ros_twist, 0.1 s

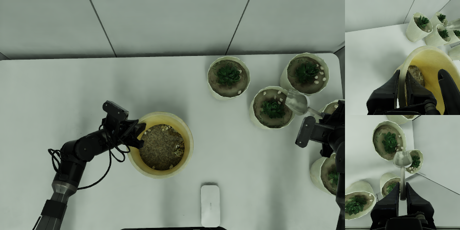R 425 -439 259, 49 -15 -86, 83 -22 51, 11. L 459 51 168, 31 -62 -72, -56 -73 39, 11. Camera 327 -33 1146, 16 -1 -99, -8 -100 0

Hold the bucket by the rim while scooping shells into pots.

right_twist: {linear: {x: -0.076, y: 0.033, z: 0.008}, angular: {x: 0.34, y: -0.19, z: -0.59}}
right_gripper: {position: 0.000}
left_twist: {linear: {x: -0.015, y: -0.047, z: -0.006}, angular: {x: 0.00, y: 0.00, z: 0.00}}
left_gripper: {position: 0.000}
